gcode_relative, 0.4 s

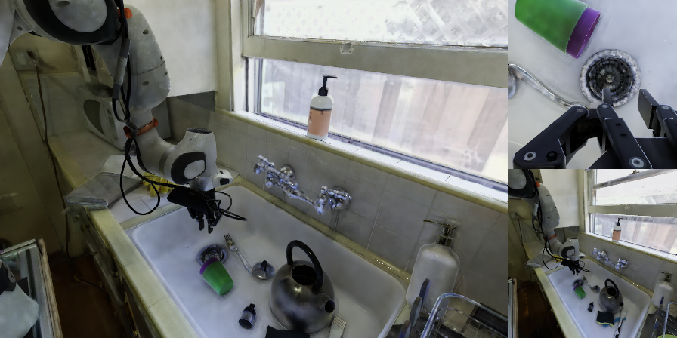R 503 78 -25, -1 0 -100, -44 90 0, 32. Camera 172 -539 559, 58 67 -46, 76 -65 2

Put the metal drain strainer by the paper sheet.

G91 G1 X5.1 Y7.3 Z-54.3 A0.0 B0.0 C0.0 S32.0
